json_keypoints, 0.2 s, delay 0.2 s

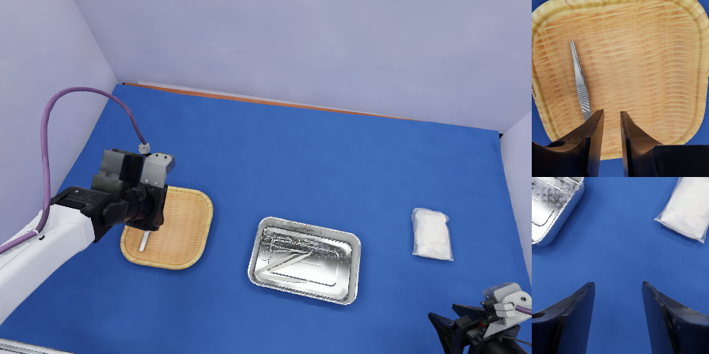R 237 -316 142, 74 40 -54, 47 -88 0, 44. L 339 281 76, 43 -4 -90, -11 -99 -1, 15. Camera 143 -1 749, 45 7 -89, 17 -99 0
{"right": {"points": [147.4, -363.1, 207.0, 221.6, -287.4, 142.4, 251.5, -343.9, 142.2]}, "left": {"points": [287.9, 285.1, 184.9, 337.1, 263.0, 76.3, 340.9, 298.3, 76.6]}}

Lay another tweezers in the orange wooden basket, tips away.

{"right": {"points": [147.2, -363.2, 206.9, 221.7, -287.8, 142.4, 251.1, -343.2, 142.0]}, "left": {"points": [294.9, 225.3, 194.7, 337.9, 191.9, 86.3, 352.9, 223.7, 88.3]}}
